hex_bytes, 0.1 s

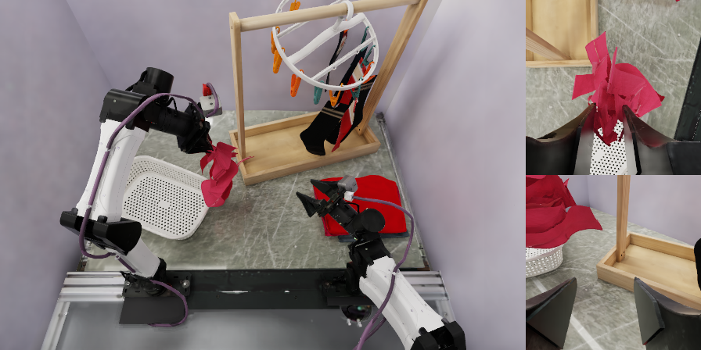R 146 726 403, -70 -17 69, 70 2 71, 59. L -126 599 463, 74 64 22, 29 0 -96, 28. Camera 957, 2 85 52, 100 -2 0

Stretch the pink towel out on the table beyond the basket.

7E57088497BA7F17F74F484B79D83B8338507E3FFF
